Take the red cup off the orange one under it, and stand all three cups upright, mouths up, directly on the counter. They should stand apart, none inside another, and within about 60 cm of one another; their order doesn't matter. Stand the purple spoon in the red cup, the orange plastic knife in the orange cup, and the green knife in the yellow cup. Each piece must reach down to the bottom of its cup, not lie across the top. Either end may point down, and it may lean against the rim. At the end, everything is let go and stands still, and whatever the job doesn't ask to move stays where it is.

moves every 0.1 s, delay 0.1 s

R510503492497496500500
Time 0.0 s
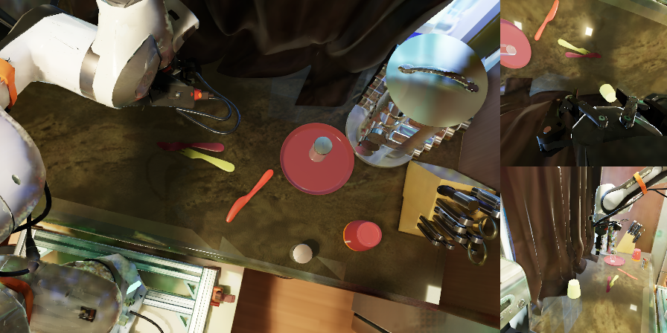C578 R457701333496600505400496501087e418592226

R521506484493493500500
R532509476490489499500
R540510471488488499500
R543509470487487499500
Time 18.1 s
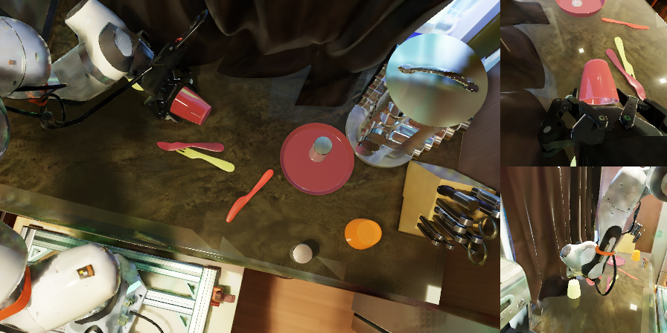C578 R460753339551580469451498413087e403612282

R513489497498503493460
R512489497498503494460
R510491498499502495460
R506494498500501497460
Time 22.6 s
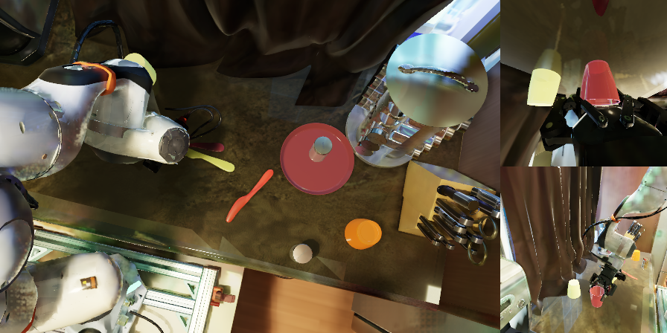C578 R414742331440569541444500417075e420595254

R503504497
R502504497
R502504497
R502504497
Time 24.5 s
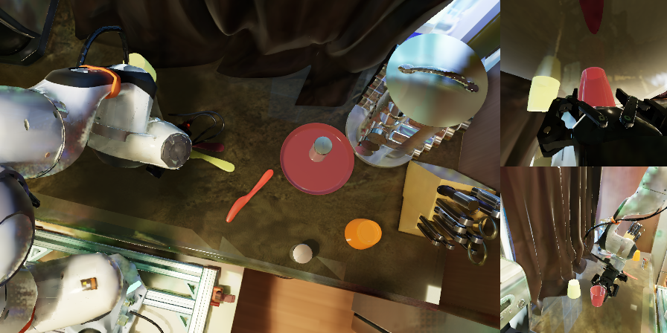C578 R415745328442571539443499418088e420596256

R497493505
R497494503
R497496501
R502486496
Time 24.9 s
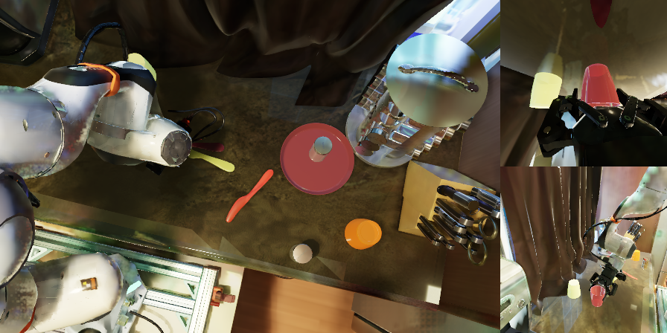C578 R415744330442570541443501418088e421595254

R508476492
R516465491500502501500
R524458492501505500500
R529460501502514501500
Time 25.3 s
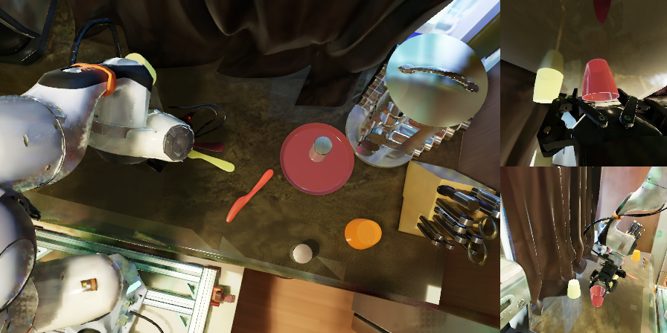C578 R417738330441570539444499417088e422594249

R530465510502520502500
R528478520502524502500
R527489527501526502500
R519499520500519501500
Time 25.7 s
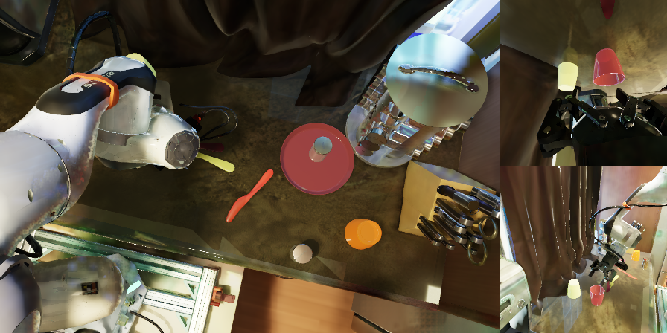C578 R426727336448568553429501429088e426592236

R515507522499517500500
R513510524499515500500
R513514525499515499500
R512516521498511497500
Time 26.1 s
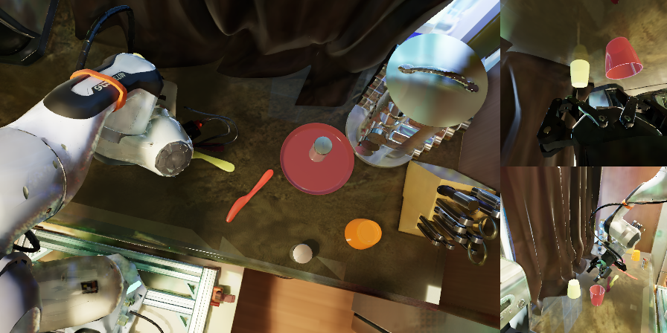C578 R430725343458564564415498447088e425592238

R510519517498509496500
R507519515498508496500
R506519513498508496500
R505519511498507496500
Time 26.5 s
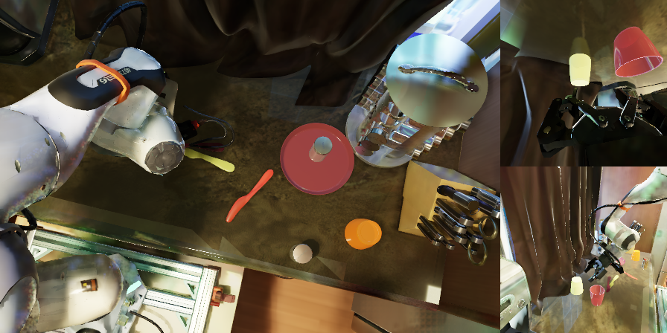C578 R431727348465564569410498456088e423593243

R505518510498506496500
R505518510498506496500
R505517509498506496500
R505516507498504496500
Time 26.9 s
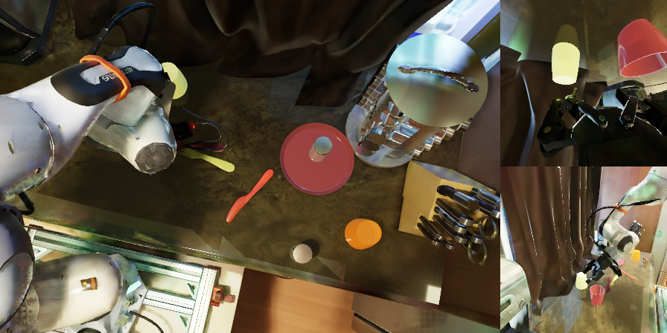C578 R431729350469563571408497462088e422593247

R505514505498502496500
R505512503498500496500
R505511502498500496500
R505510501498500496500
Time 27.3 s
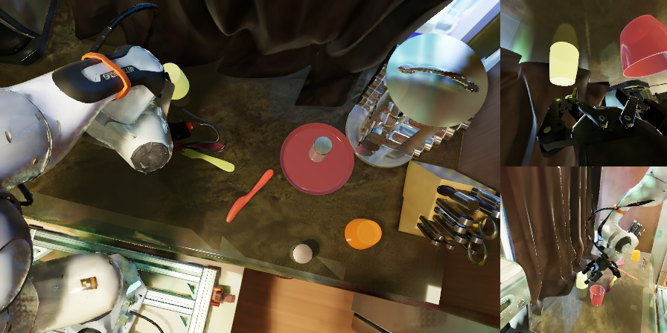C578 R431730351471563572407497464088e421594249

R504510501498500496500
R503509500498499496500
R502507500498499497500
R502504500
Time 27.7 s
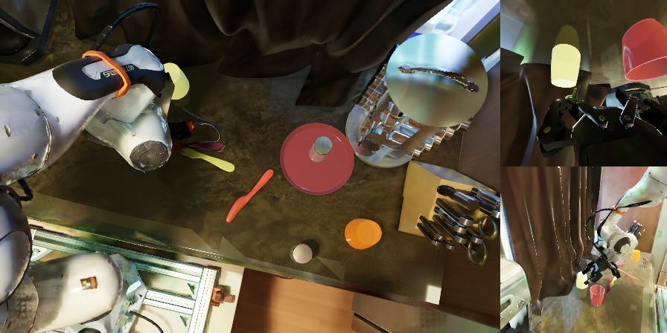C578 R432732351472565571407499464088e420594251

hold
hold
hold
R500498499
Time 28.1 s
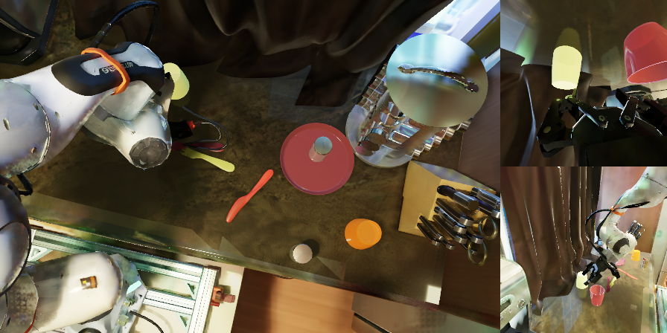C578 R432733352473566570407500464088e420595252

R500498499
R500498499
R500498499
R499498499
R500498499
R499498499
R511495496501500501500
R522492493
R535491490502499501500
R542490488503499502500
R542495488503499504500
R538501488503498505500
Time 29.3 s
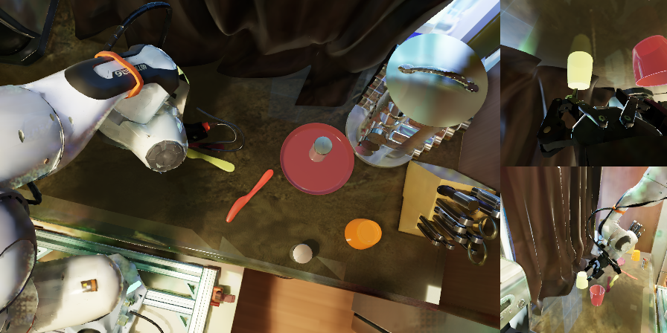C578 R443732349474567570407503463088e422594250

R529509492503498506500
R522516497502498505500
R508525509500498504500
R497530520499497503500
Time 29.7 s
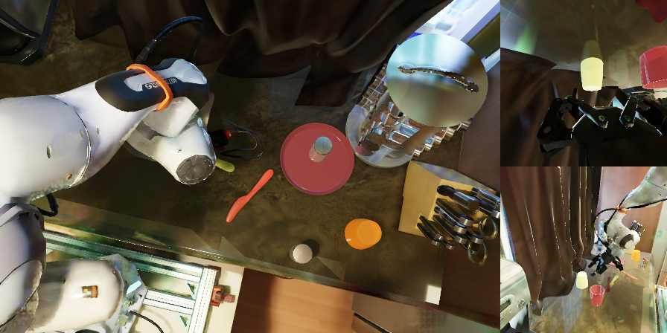C578 R453732347473563573407502463088e425595252

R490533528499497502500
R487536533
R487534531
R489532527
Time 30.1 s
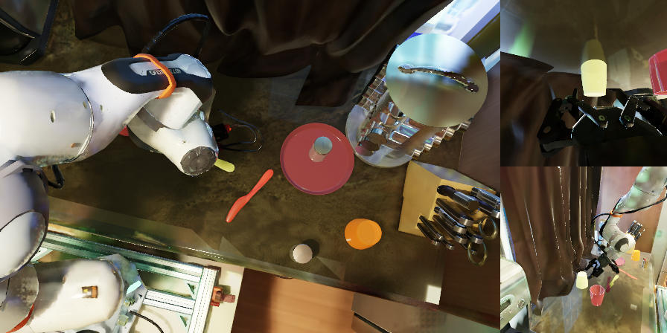C578 R451738352471563572407501462088e423599262

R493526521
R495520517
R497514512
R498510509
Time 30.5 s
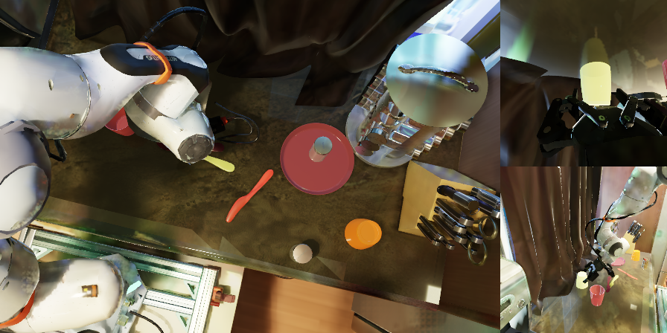C578 R449744358471564571408501461088e421603270

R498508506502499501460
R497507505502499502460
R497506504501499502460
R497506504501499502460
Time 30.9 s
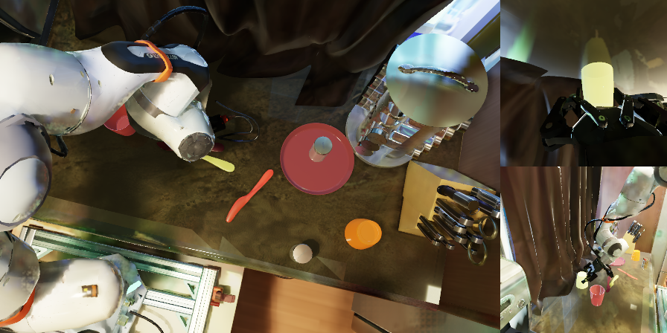C578 R449745359471564571408501461066e421604272

R497506503501499502460
R498506503501500502460
R499506501500500501460
R500506499500500500460
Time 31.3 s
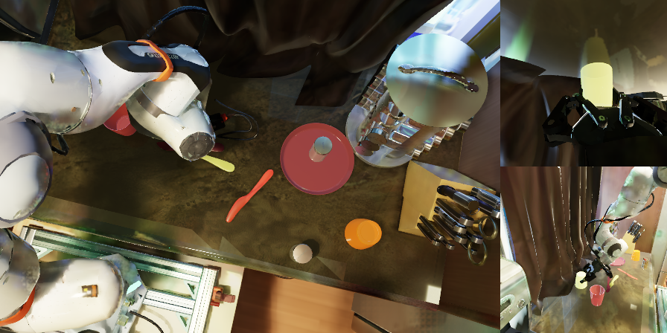C578 R448744360470563572408500461065e421604273

R500506498
R500506497
R500506497
R500506497
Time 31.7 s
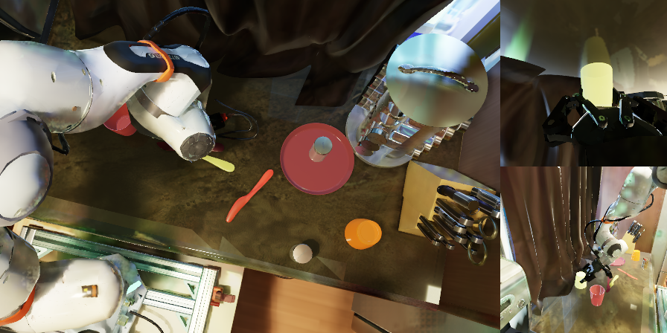C578 R448744360470562572408501461065e421604273

R500499496494498498490
R500493496489496496490
R502488494482494493490
R503482492477494490490
R506480488475494487490
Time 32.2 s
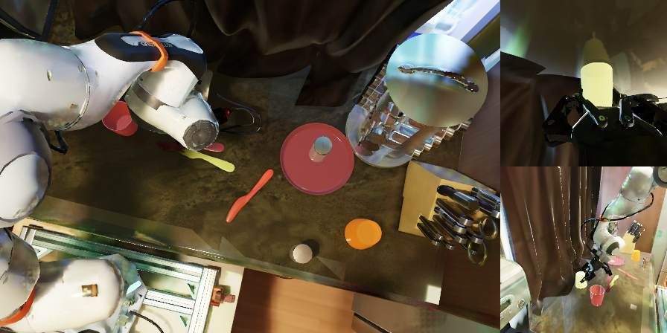C578 R448744360467569564410499455065e420604272

R508478486476494486490
R511478485478494485490
R515478485480494485490
R517479485481495485490
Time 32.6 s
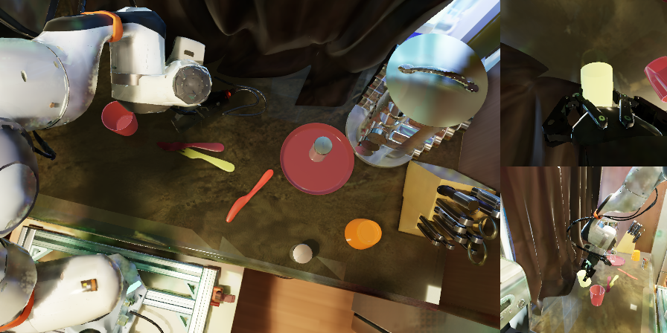C578 R450742355472588539416497446065e418601268

R517481485482495484490
R516483486483495483490
R514485488484494483490
R512487489485494484490
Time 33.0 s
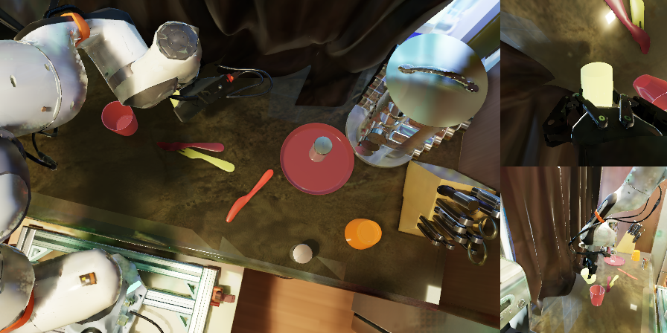C578 R456741348487598513421498438065e416600266

R511489489484494484490
R512492490484494484490e483502504
R514494491483494483490e478506510
R515497492483493481490
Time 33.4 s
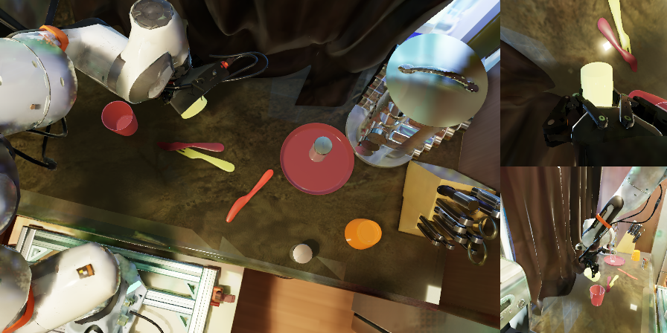C578 R459741342501600495427497432065e413601267

R516499493483493480490
R516501494484492479490
R516502495485492478490
R516503496485492477490
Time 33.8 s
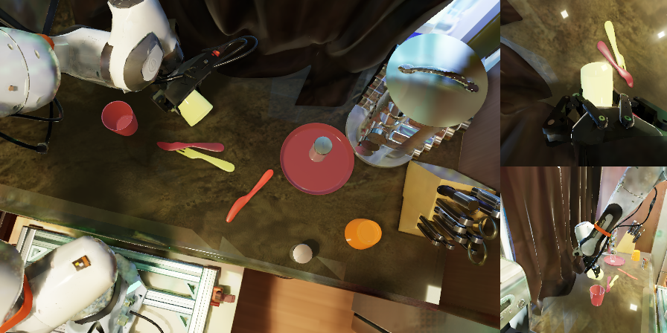C578 R462743338518596479433496426065e406604272

R515503497485492477490
R513503499487492477490
R512502502489493479490
R510501504492494482490
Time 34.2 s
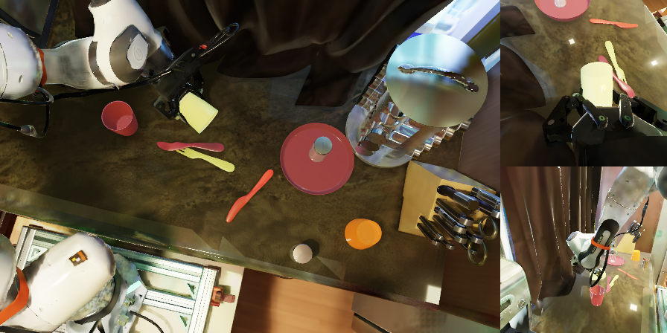C578 R465747334538586466439496421065e396611279

R507497507496496487490
R505496509497497488490
R503496509497497488490
R502498509497496488490
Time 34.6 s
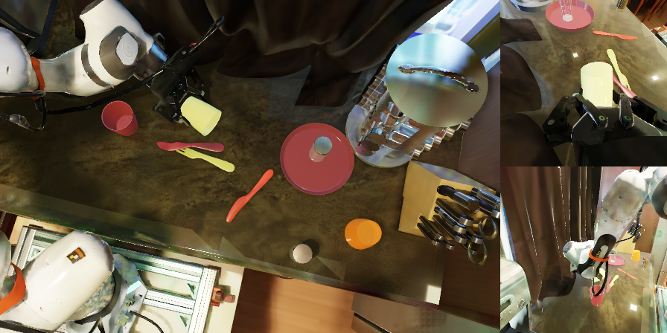C578 R467749333550577461443496418065e388618283

R501500509496496487490e483517507
R499499510498497490490
R497497511500498493490
R496495511502499496490
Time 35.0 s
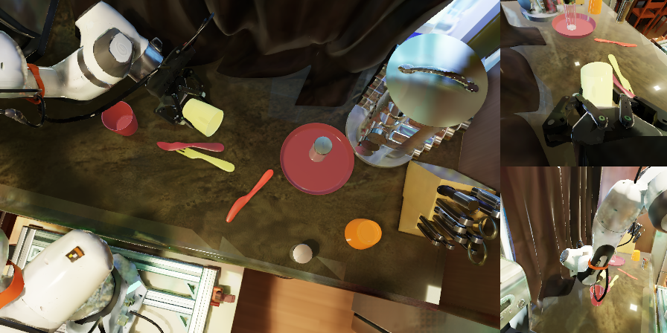C578 R469750332559569458446496416065e383623286

R496496511504500498490
R495496510504500498490
R495496510504500498490
R495496509504500499490
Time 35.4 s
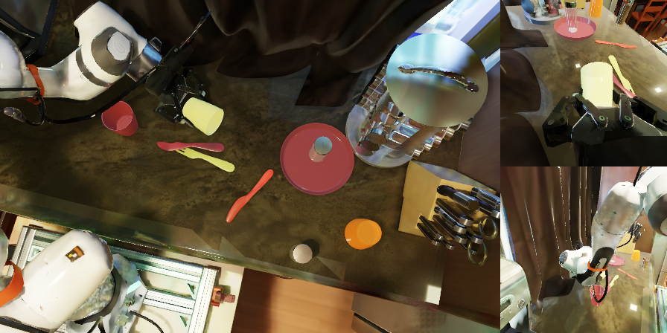C578 R469750333561568459446498416065e382624286

R496497506
R497497503
R497498501
R497498499
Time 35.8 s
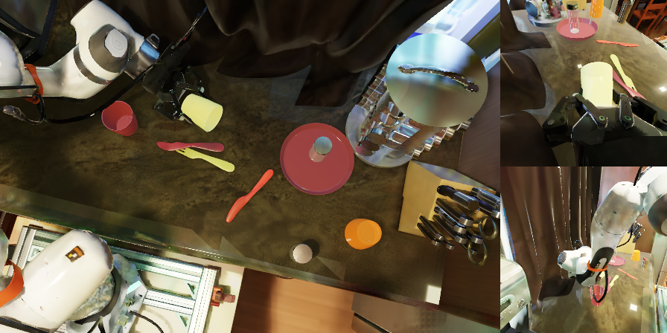C578 R468750335562568460446500416065e382624286

R498499499
R498500498
R499500497
R500501496
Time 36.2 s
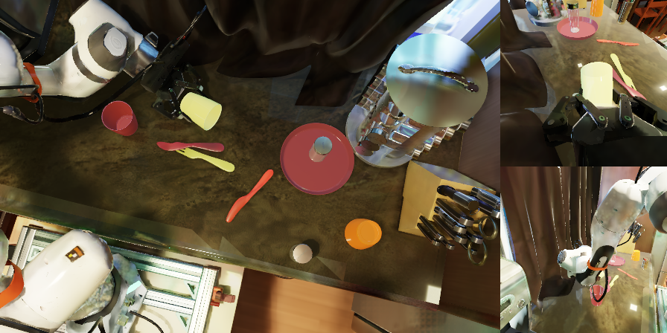C578 R468749336561569461446500416065e383623285

R501501497
R501501498
hold
hold
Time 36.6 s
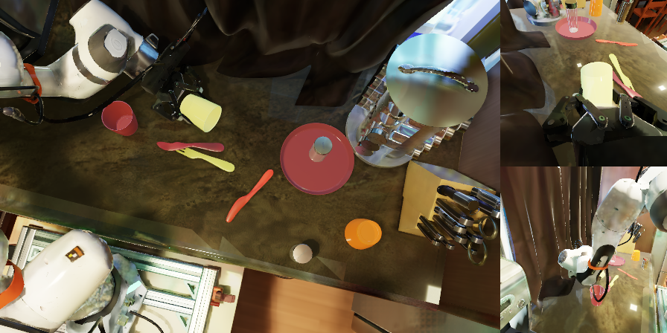C578 R468749334561569460446500416065e383622285

hold
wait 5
R500502500
R500505499
R500504499499500499523
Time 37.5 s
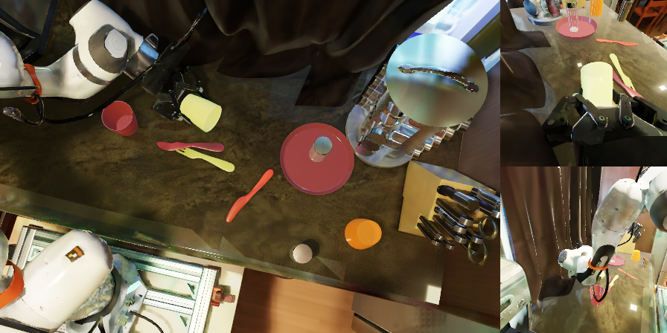C578 R468749335561569461446500416065e383622285

R500504499499500499523
R500503500499500499523
R500503501499500499517
R500503501499500499508
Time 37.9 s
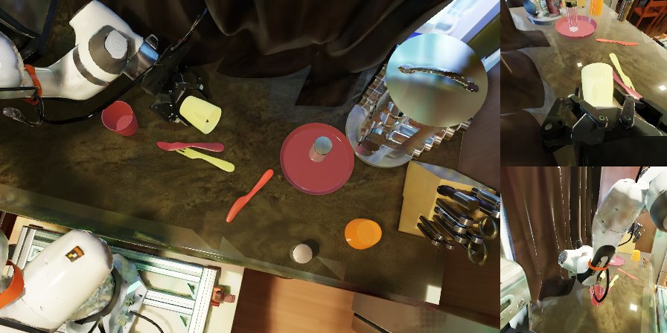C578 R468750334561569461446500416088e383622285

R500503501
R501503501
R502502500
R502501501
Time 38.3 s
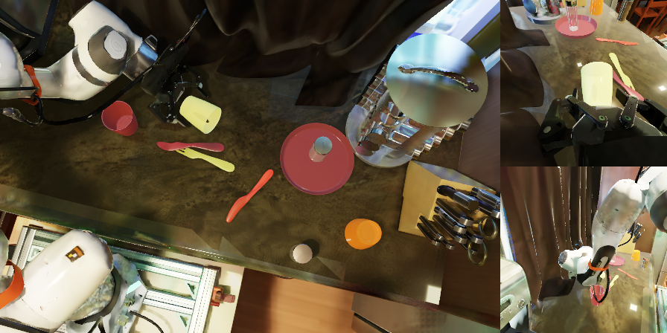C578 R467750334561569461446499416088e383623285

R502501501
R501500502
R500500502
R500499502505500507500
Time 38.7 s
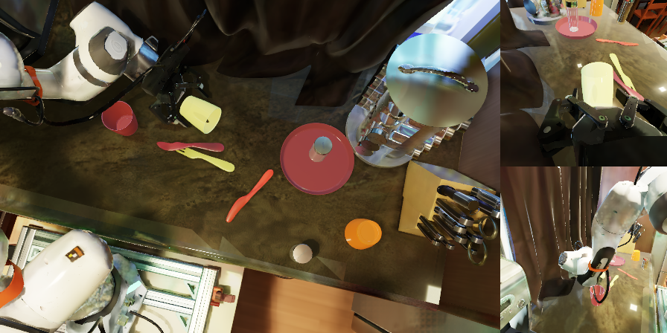C578 R468751334562568460447499416088e383623286

R500499501509501514500
R499499499513501521500
R497497495515500527500
R494494492517500530500
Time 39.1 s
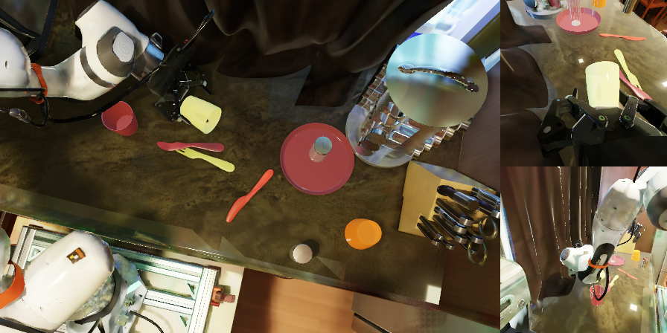C578 R470752337556575465446502416088e387621285

R490493491517499531500
R487494491518499531500
R484495492518498531500
R483496494518498531500
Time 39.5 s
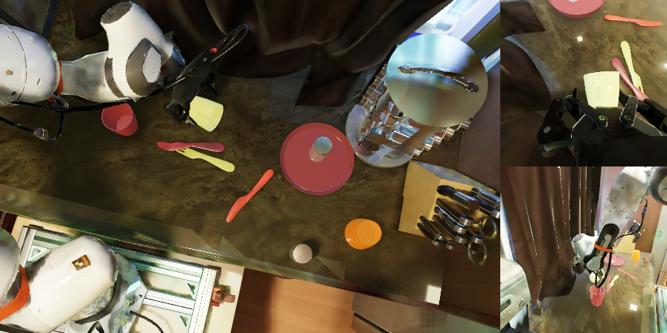C578 R472751336532592479445501417088e404610279

R484495495518497530500
R486494496518497528500
R489493496518497526500
R490493496519497525500
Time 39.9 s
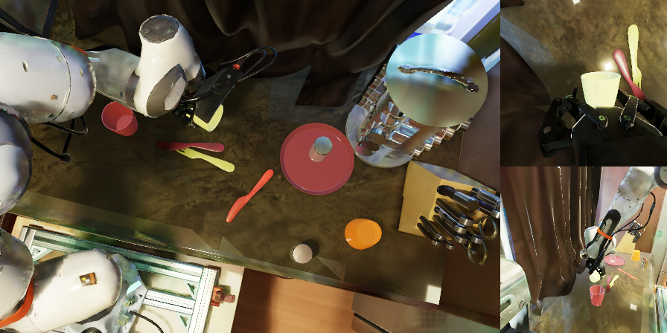C578 R470751336508599492444498417088e416604273

R491494495519497524500
R492494495518497524500
R491495493517496524500
R491494495516496523500
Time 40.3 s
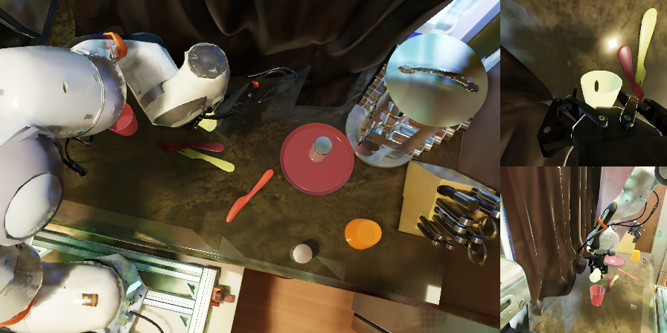C578 R470751335484598510443499418088e426603269

R492494499515496521500
R493494501513497517500
R493497502510497513500
R493500502507497508500
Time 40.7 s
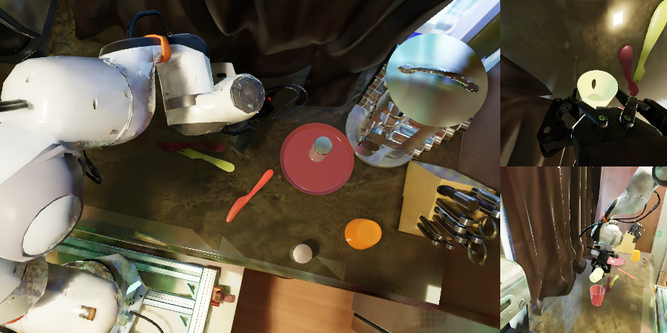C578 R470749334463590524444499417088e431603268

R493503501505497505500
R493503501503497504460
R493503500502497503460
R494503499502498502460
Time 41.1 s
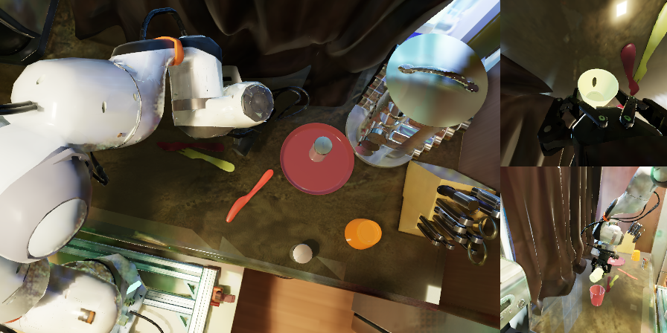C578 R469749335460588525445499417076e433603268

R495503499502498502460
R496503498501498501460
R496503498501498501460
R497503498500499501460
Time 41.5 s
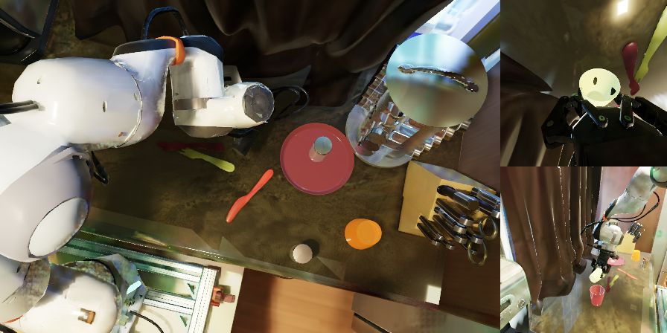C578 R468749335460588526446500416070e433603268

R497503497
R498503497
R498503497
R498503497
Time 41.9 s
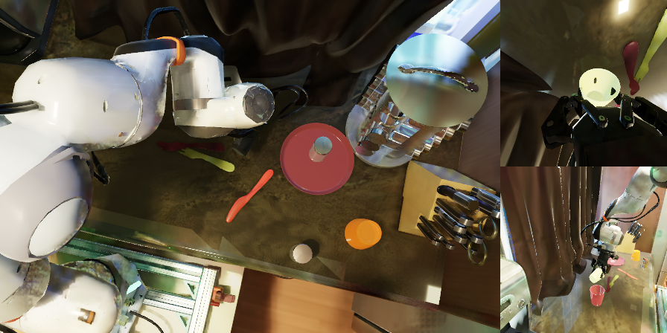C578 R468749335459587527446500416070e433603268

R499498497497499496490
R499493497494498491490
R500490496490496485490
R502487497487496478490
R503484498486496474490
R503482498488497472490
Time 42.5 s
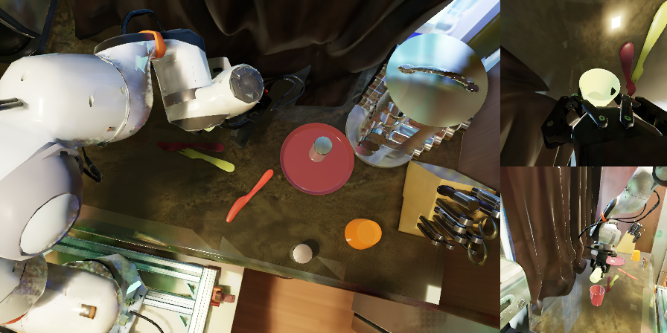C578 R468748335470595512452496412070e429602267

R504480498489497472490
R505479498491497473490
R506478500493497473490
R506477503494497473490
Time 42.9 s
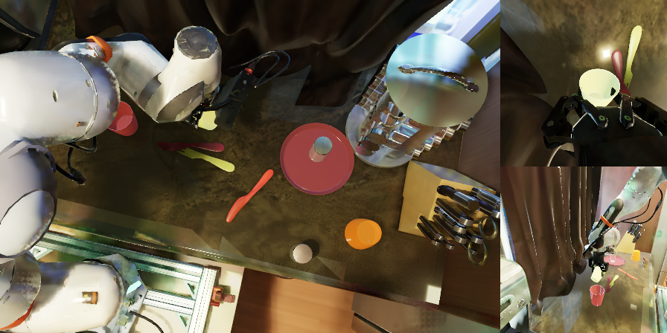C578 R469746332496600494457493410070e423600265

R505476507496497474490
R503476510497497475490
R503477510497497475490
R504478508496497476490e494496492
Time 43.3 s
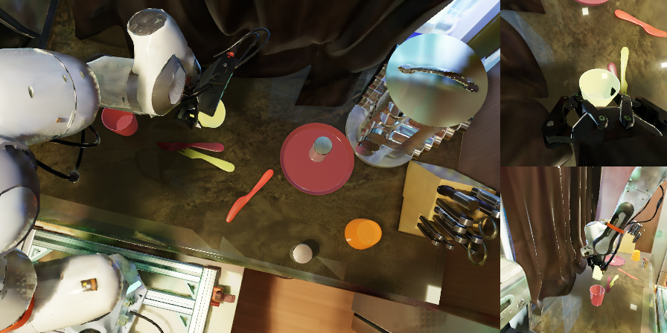C578 R472743332520597486461495408070e420599265

R506482509496496475490e493499499
R509485512496496475490
R509490514496496474490
R507495516496495473490
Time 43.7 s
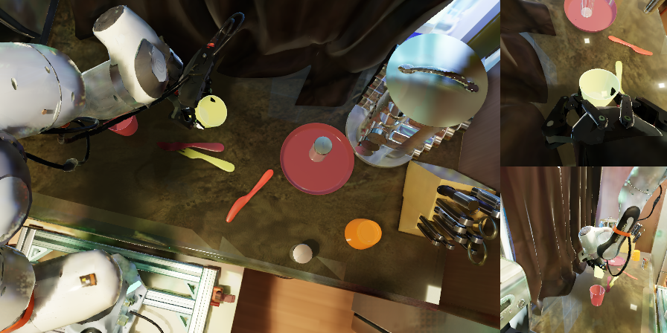C578 R475741330543588479465495407070e417600266

R503497518499496480490
R502499518500496480490
R503499518500496479490
R503497517500496482490
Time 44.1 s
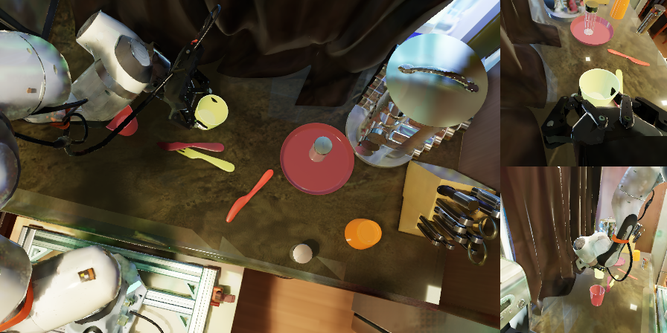C578 R476742330561575475468494405070e411604272

R500498517500495481490
R499499517500495479490
R498498517501495482490
R496498518503496487490
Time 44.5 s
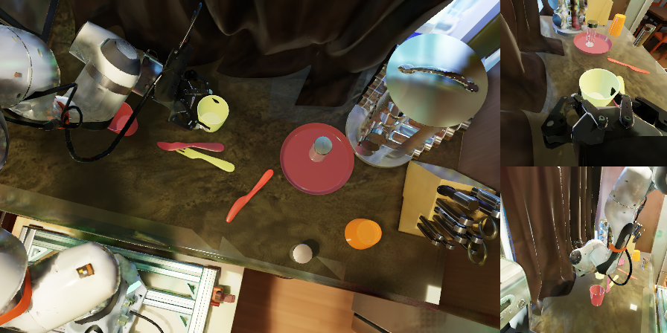C578 R478743330574561473470494405070e405609279

R496496518505497493490
R496494517506498496490
R496494516506498498490
R496494515506498499490
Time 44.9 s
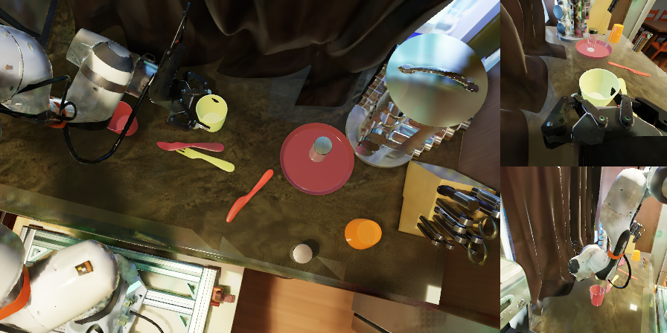C578 R478744331579555473471495404070e401612282

R495495512505498500490
R495496508504499501490
R495498503
R496498500
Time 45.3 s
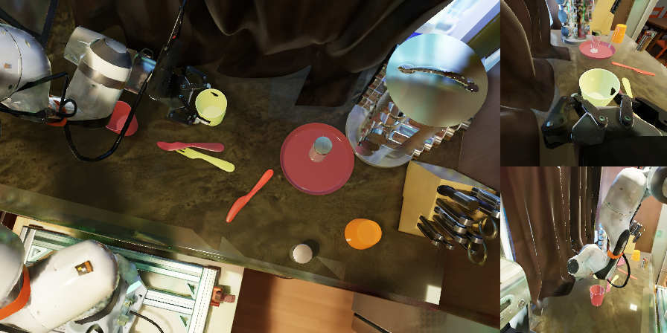C578 R478743334581554476473499404070e401612282

R497499499
R498500498
R498501496
R499502496
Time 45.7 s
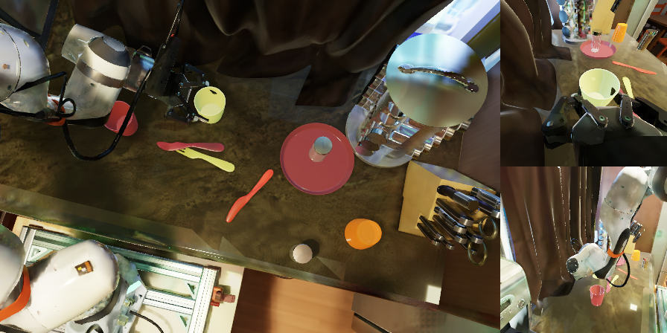C578 R477742335580555477473500404070e401611281

R499502497
R500502499
hold
hold
